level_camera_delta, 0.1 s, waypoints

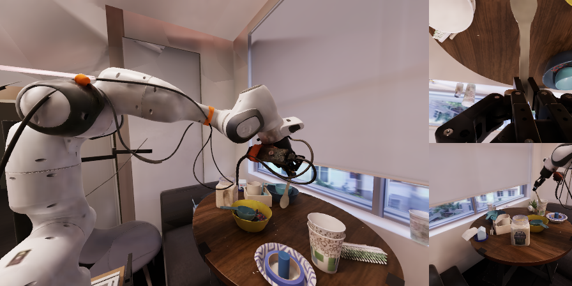R 283 152 497, 51 82 26, -52 4 86, 10. Camera 401, 0 7 100, 100 2 0

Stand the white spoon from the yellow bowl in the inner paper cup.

R514484475503502500490
